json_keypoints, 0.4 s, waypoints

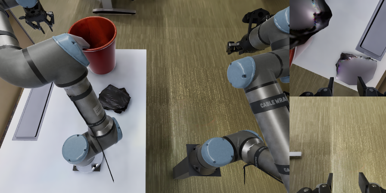R 377 -372 1197, 47 -1 -88, -2 -100 1, 44. L 614 555 1085, 3 1 -100, -44 90 0, 40. Camera -161 9 1763, 48 0 -88, 2 -100 1
{"right": {"points": [320.7, -370.0, 1303.2, 377.2, -339.8, 1196.8, 375.9, -403.8, 1197.2]}, "left": {"points": [610.8, 553.8, 1204.5, 601.0, 582.4, 1084.5, 627.4, 528.0, 1084.6]}}

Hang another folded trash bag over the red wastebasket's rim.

{"right": {"points": [320.8, -370.1, 1303.3, 377.3, -339.6, 1196.9, 376.0, -404.1, 1197.3]}, "left": {"points": [642.1, 661.4, 1062.5, 641.4, 694.2, 943.1, 660.3, 635.9, 942.7]}}
